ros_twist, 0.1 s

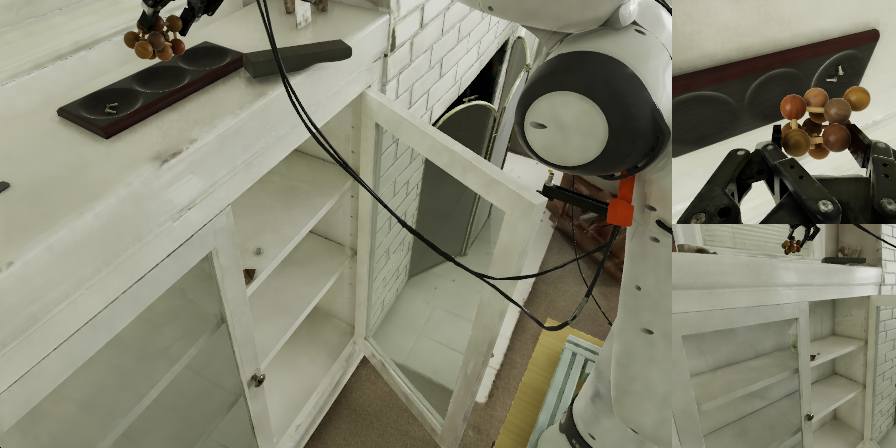R 757 27 816, 51 34 -79, 1 92 40, 57. Camera 144 496 1088, 41 -62 -67, -83 -55 0

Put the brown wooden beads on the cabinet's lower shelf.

twist: {linear: {x: -0.034, y: -0.001, z: 0.003}, angular: {x: 0.00, y: 0.02, z: -0.06}}
gripper: {position: 0.017}
